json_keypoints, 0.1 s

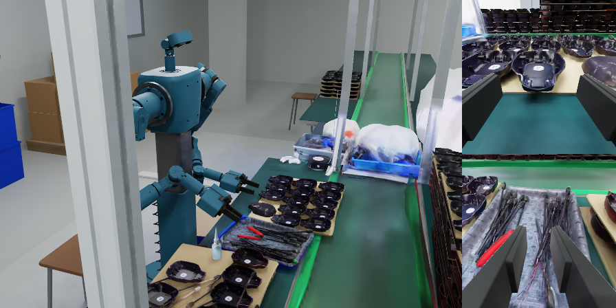R 376 -223 116, 86 1 -51, 1 -100 0, 22. L 317 199 45, 98 0 -19, 0 -100 -1, 72. Camera 850 -1618 913, -32 88 -34, 94 34 0
{"right": {"points": [272.7, -223.9, 176.4, 376.0, -202.3, 115.5, 376.3, -244.2, 115.6]}, "left": {"points": [198.8, 199.5, 67.2, 316.5, 153.4, 44.4, 316.8, 245.0, 45.1]}}

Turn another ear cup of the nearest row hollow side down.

{"right": {"points": [272.7, -223.6, 176.6, 375.9, -202.1, 115.5, 376.1, -243.9, 115.5]}, "left": {"points": [198.9, 201.3, 65.7, 316.3, 154.2, 43.3, 317.2, 246.2, 43.0]}}
